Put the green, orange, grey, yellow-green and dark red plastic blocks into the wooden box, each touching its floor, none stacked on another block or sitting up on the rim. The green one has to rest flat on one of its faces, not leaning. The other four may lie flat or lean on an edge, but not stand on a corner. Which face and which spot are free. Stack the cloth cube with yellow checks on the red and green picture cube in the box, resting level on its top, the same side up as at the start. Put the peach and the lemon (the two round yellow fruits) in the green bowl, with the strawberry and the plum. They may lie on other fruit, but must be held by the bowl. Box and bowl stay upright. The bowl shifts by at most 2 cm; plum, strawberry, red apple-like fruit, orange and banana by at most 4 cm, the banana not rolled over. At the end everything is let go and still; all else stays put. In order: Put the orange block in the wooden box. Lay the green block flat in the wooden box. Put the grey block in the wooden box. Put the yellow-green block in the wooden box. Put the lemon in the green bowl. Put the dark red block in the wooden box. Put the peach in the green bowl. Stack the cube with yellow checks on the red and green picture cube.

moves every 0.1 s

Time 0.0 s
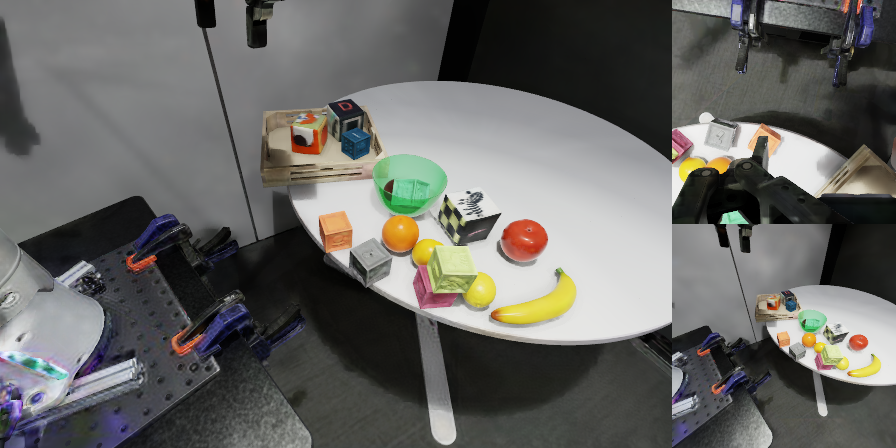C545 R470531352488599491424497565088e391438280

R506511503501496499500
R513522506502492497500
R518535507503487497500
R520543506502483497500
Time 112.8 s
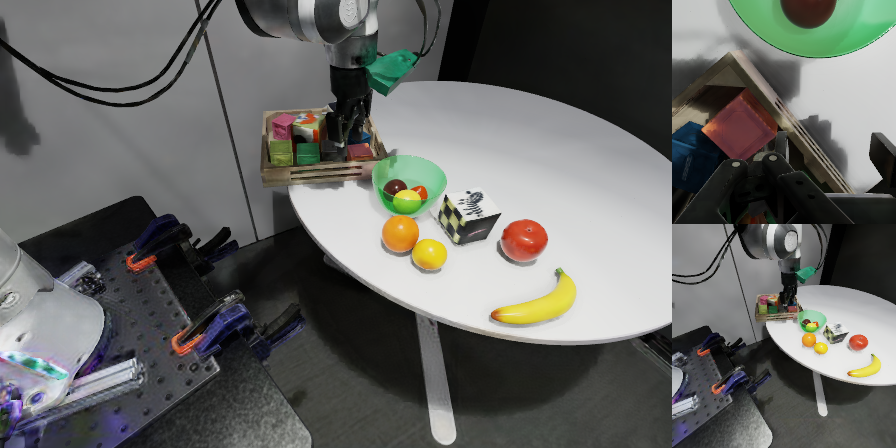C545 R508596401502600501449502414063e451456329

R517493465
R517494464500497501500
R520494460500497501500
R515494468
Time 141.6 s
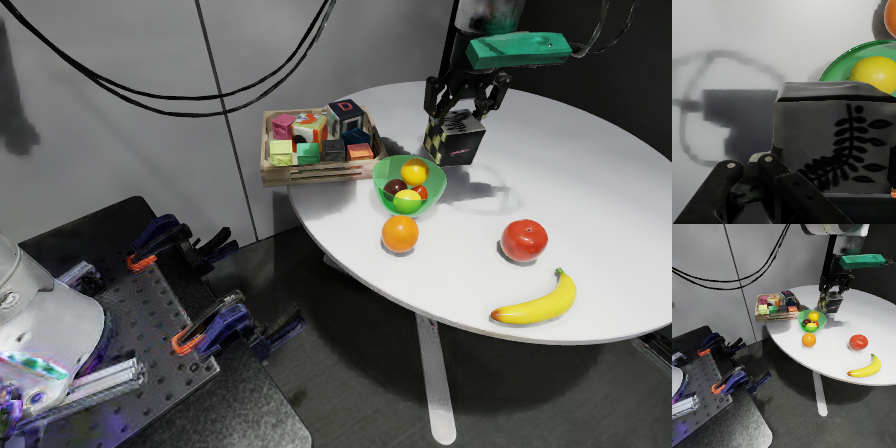C545 R554581389500600499402500482068e464467328

R463492526503507498490
R468492523503505498490
R466492524503506498490
R465492525502507498490
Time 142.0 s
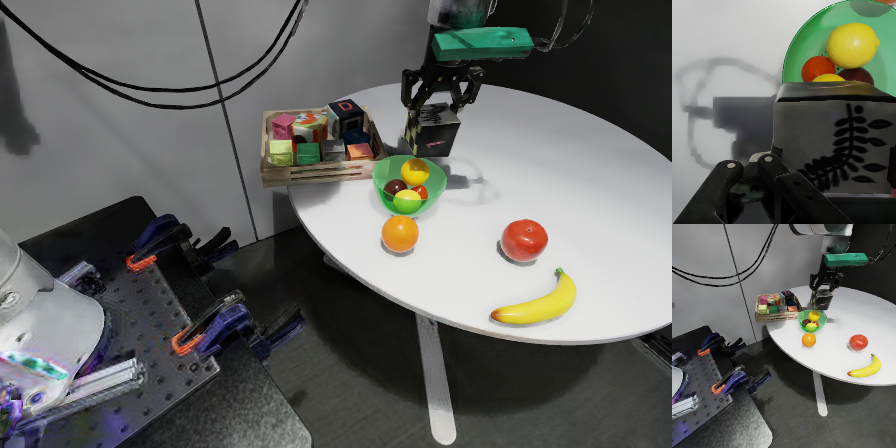C545 R545581397500600500401500488068e460464330

R461492528503507498490
R468492523503506498490
R466492523503506498490
R465492524503507498490
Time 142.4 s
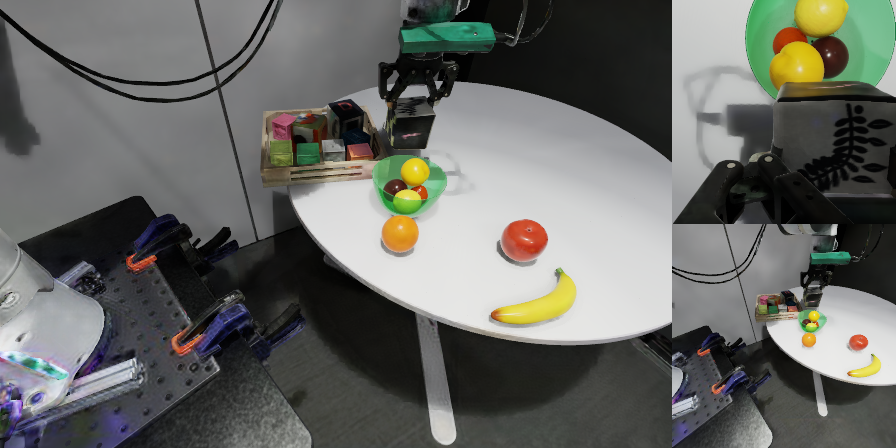C545 R536581404500600500400500494068e456462332

R462492527503507498490
R468492523502506498490
R467492524502506499490
R467492524503506499490
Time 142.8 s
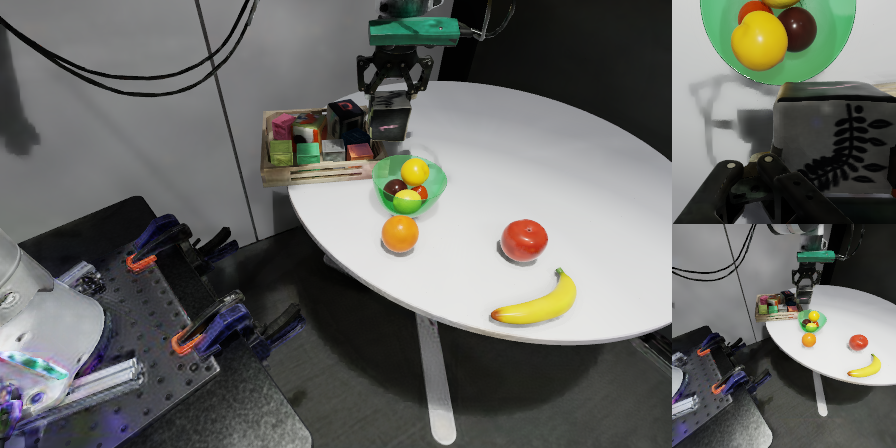C545 R526581412500600500400500499068e453461335

R464492527503507499490
R470493521503506498490
R468492523503506498490
R466493524503507498490
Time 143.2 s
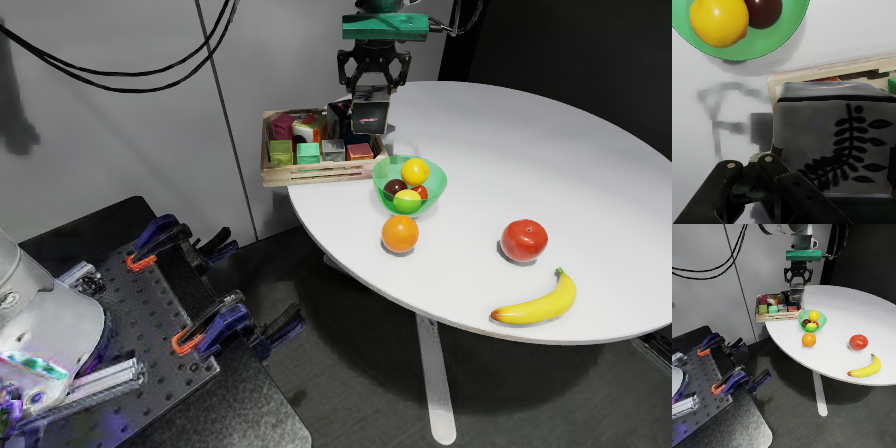C545 R517581420500600500400500505068e450460337

R463492527503507499490
R469492522503506499490
R468493523502506499490
R466493523502507499490
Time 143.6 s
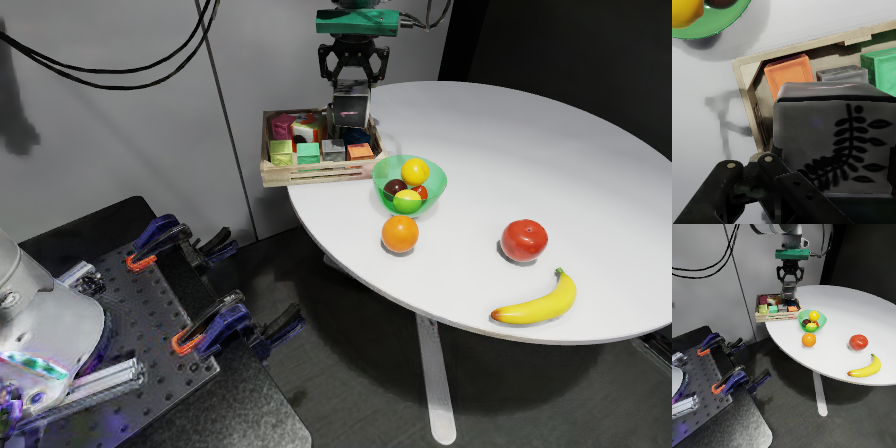C545 R508581427500600500401500511068e446460340

R462494526502507499490
R468494521502506499490
R467495521501506500490
R467496520501506500490
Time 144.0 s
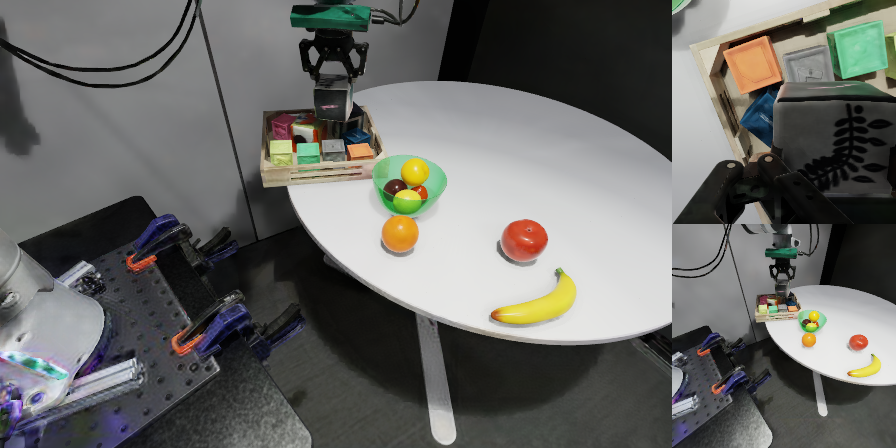C545 R498581434500600500401500517068e443460343

R466496520500506500490
R468497518500506500490
R473500516500505500490
R480502514500503500490
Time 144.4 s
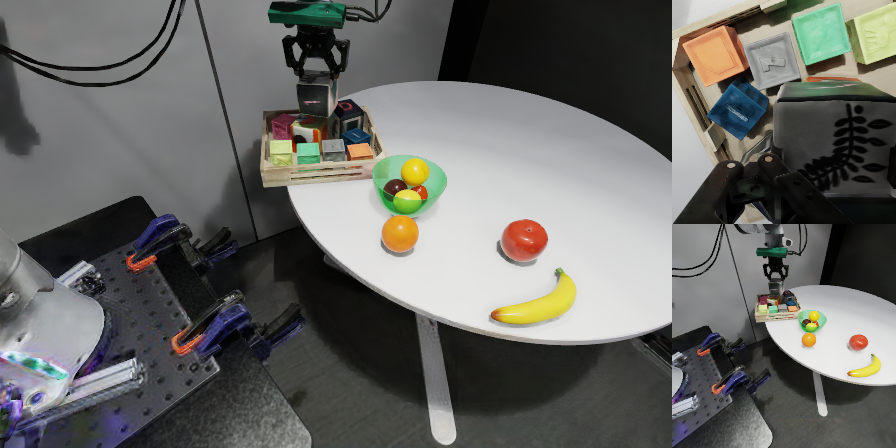C545 R488581439500600500402500522068e440460345

R485504512
R489504511500502500490
R491503511
R492501511
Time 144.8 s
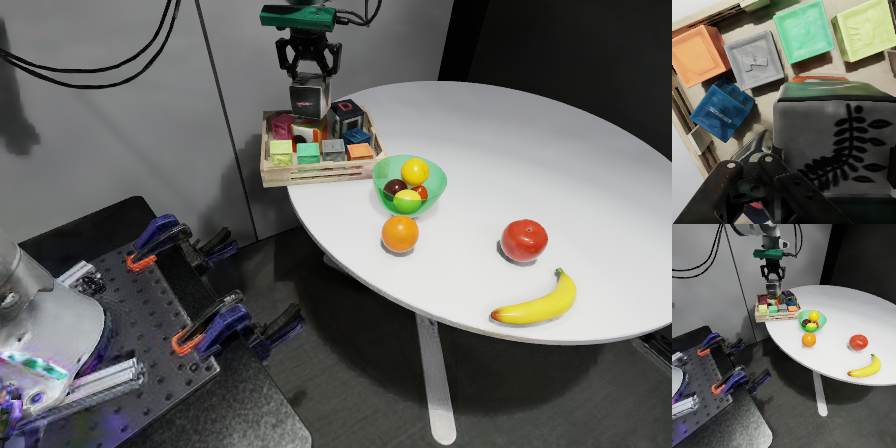C545 R485583441499600499403500523068e439461347

R493501512
R493501512501501499490
R493501512
R495500510
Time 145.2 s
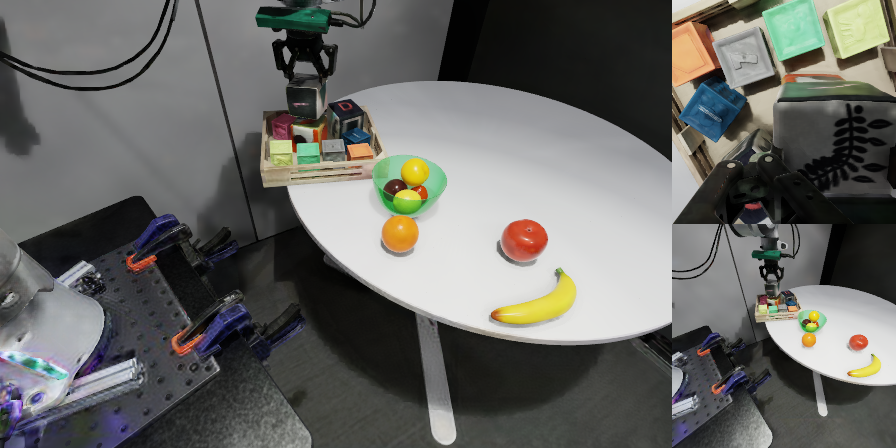C545 R482584443499600499403499524068e439462348

R498499509
R500498507
R501497507
R501497506
R501497506
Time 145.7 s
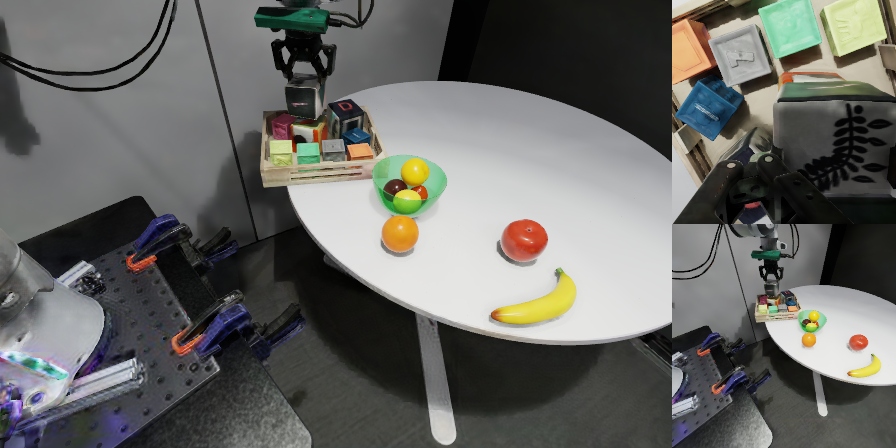C545 R482584444499600499403499524068e439462348

R500498505
R500499504
R501500502
R502500501
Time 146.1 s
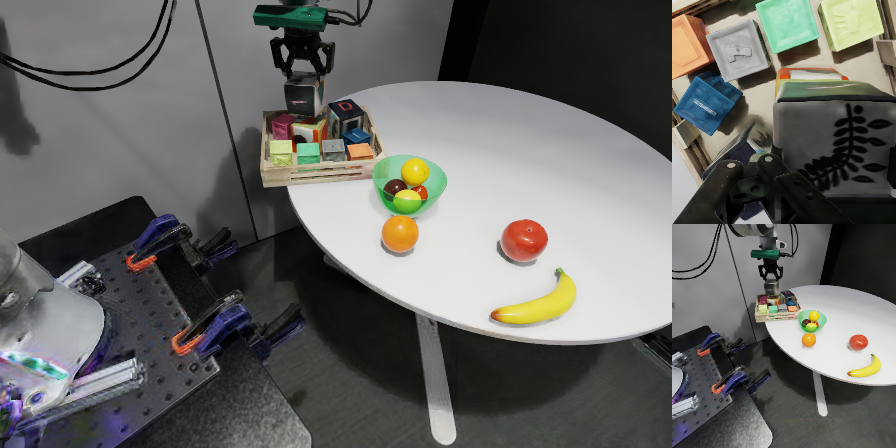C545 R481583445500600500403500524068e439462348

R502501500
hold
hold
hold
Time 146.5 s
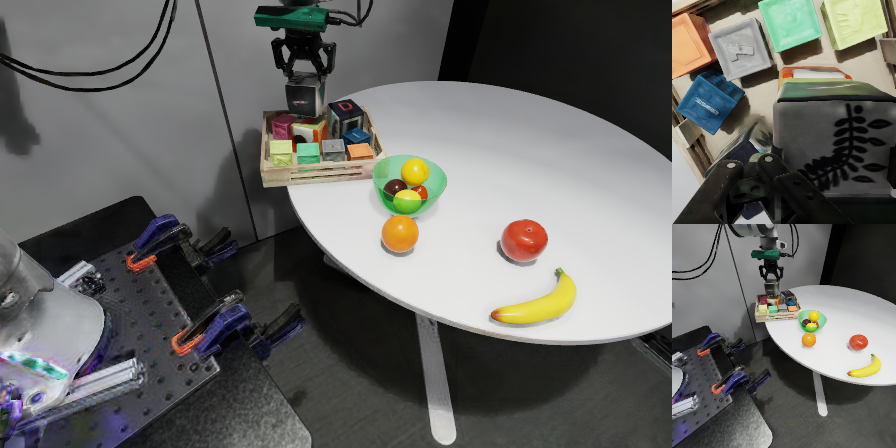C545 R482584445500600500403500525068e439462349

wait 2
R502502502501500500490
R505504504502500499490
R506508506503499499490
R506510506
R504509504
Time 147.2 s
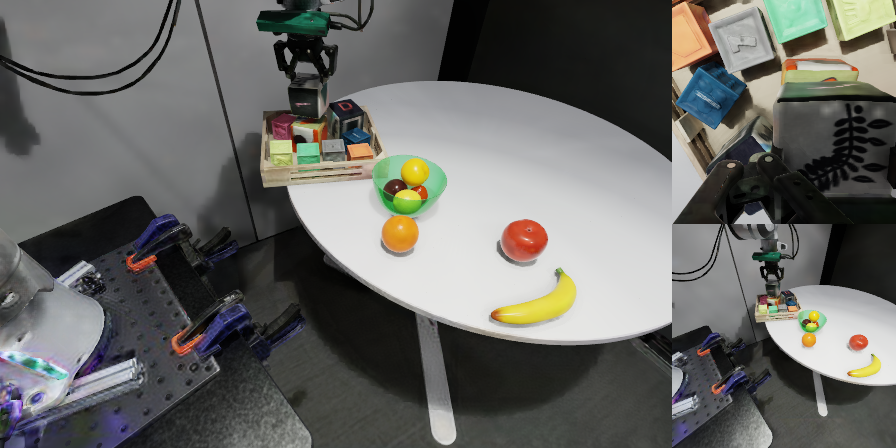C545 R483586446501600502403501525068e439463349

R502508500
R500506498499499501490
R499506496
R498506495498499501490
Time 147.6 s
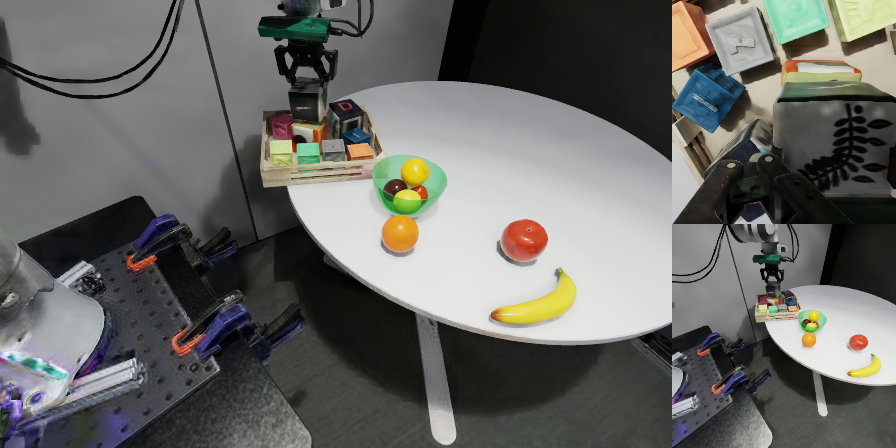C545 R483588446501600502403501525068e440464350

R498507494
R498506494498499501490
R498503495
R499501496
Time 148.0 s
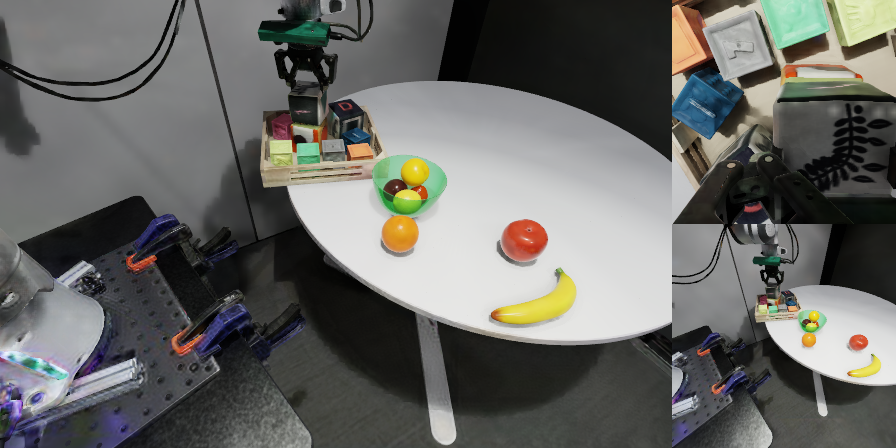C545 R483589445501600501403500525068e440465350

R499500496
R499500496
R499500496499499501521
R499500496499499501521
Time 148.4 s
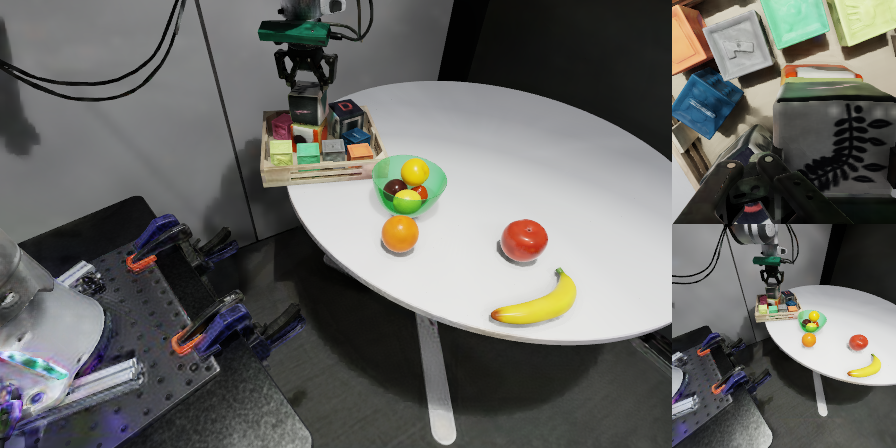C545 R483589445501600501403500525072e440465350

R499500496499499501521
R499500497499499501513
R499499497
hold
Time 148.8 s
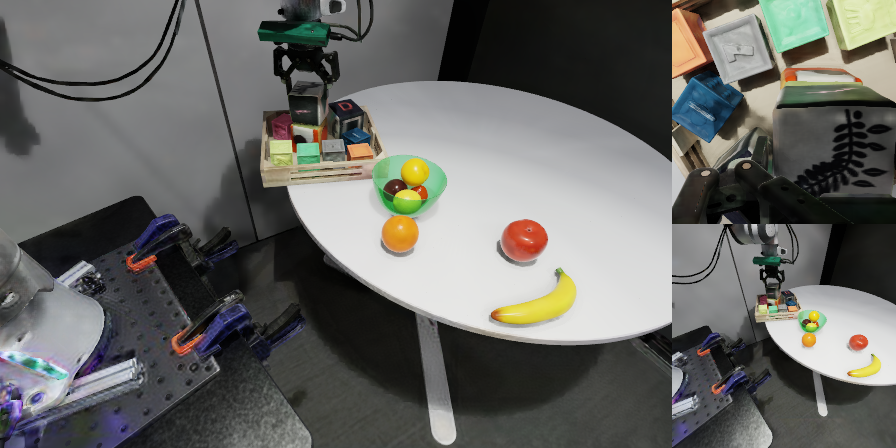C545 R483590445500600500403500524089e440465350

hold
hold
hold
hold
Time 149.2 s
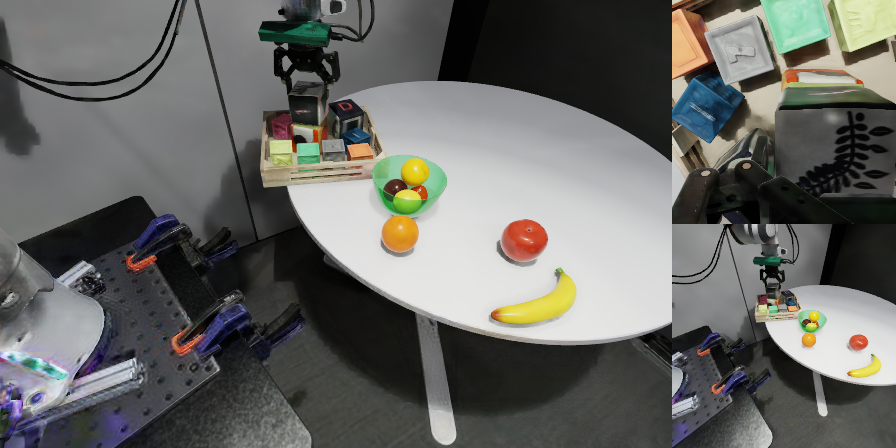C545 R483590444500600500403500524089e440465350

hold
hold
R499499501
R499499501
R499499501
R499499501
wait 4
R498492496498500501500
R496484493497500502500
R496473494
R498465497
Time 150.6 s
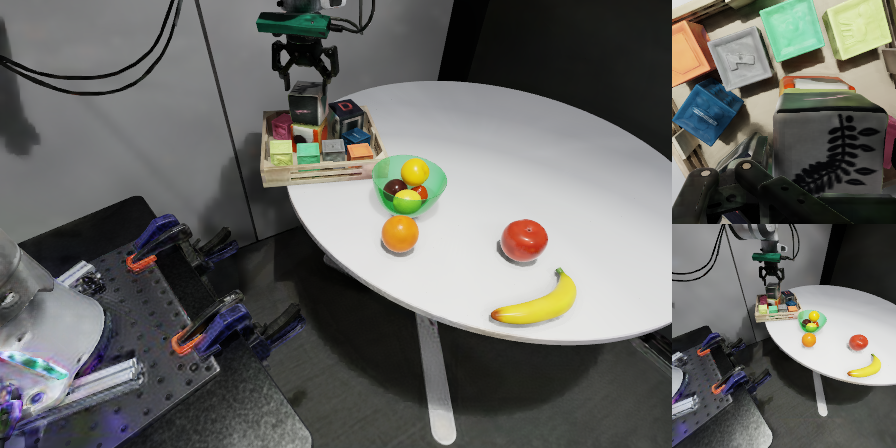C545 R482585443499600497403499524089e439462348

R497456497
R495450496
R488445492502500499500
R482441489503500498500
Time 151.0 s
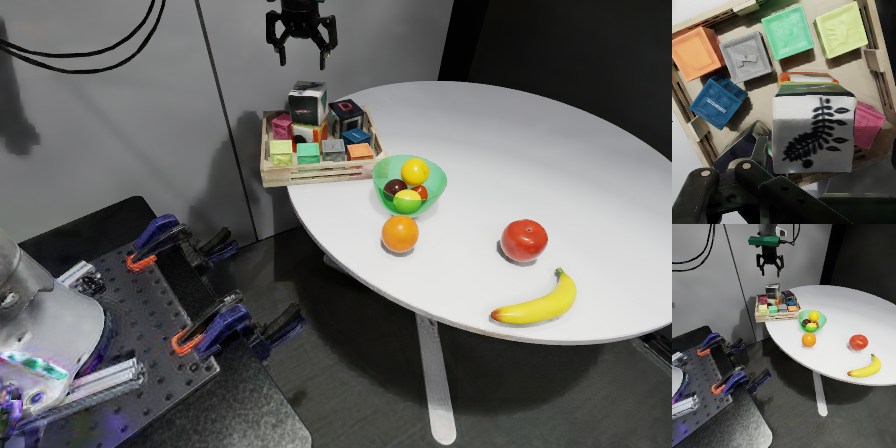C545 R481570443499600498403499523089e436457344

R484459488
R488478488
R494495490
R497504494
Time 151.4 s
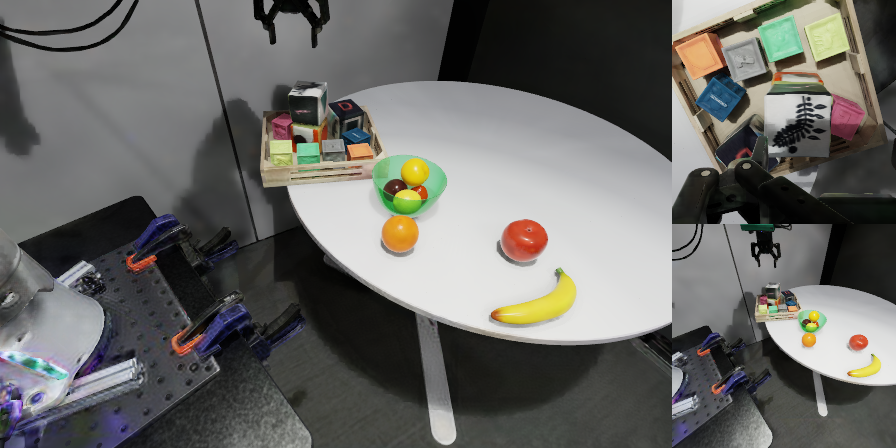C545 R477561440500600499403500522089e432451338

R499507497
R501504500
R502501502
R503500503
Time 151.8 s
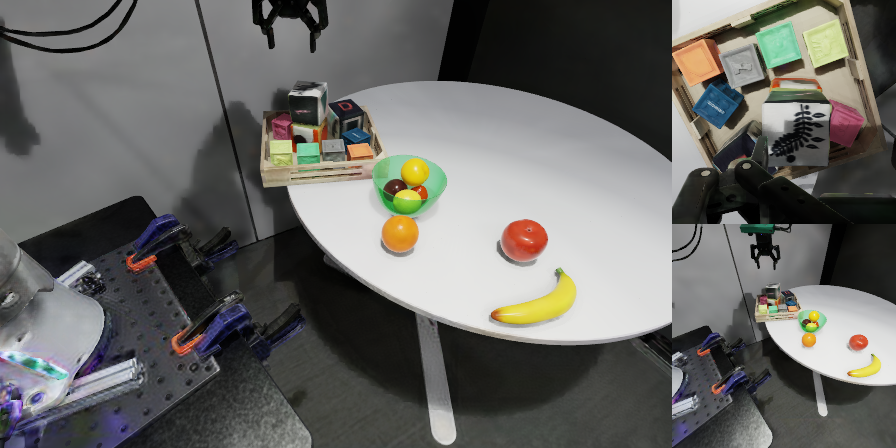C545 R477562439499600499403500523089e432451338

R502499503
R501499502
hold
hold
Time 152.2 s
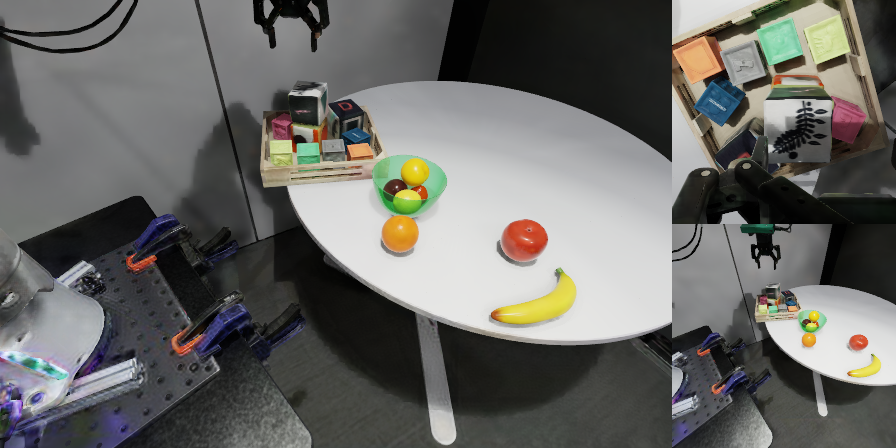C545 R477562440500600500403500523089e432451338

hold
hold
hold
hold
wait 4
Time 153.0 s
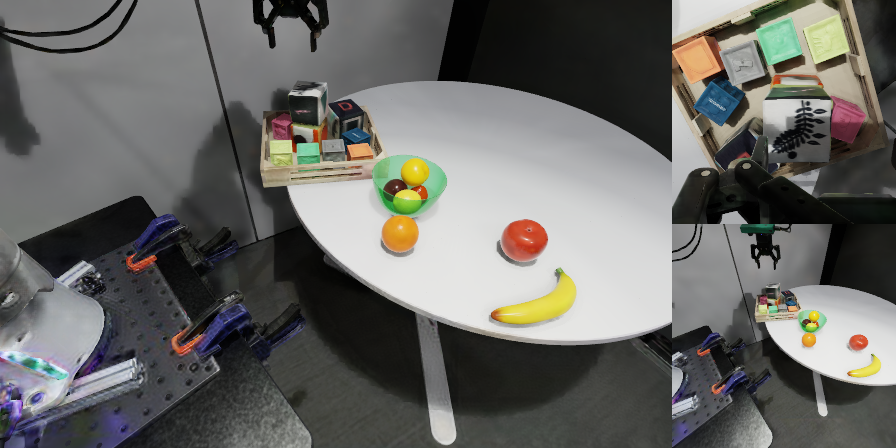C545 R477562440500600500403500524089e432451338

hold
hold
hold
hold
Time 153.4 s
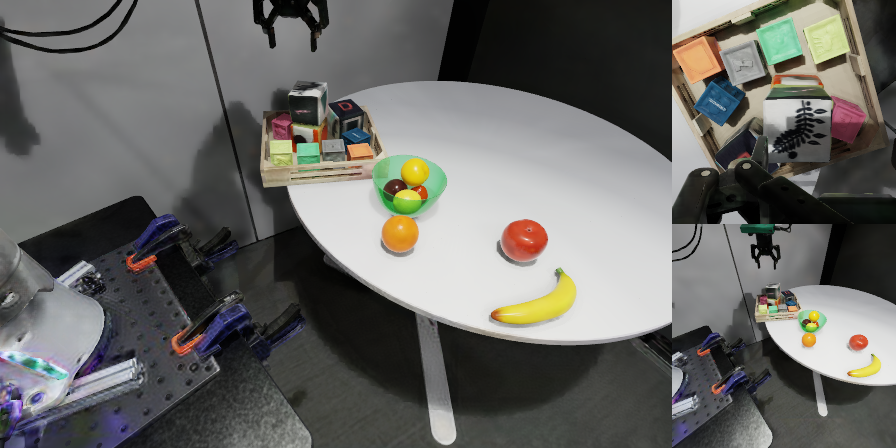C545 R477562440500600500403500524089e432451338

done
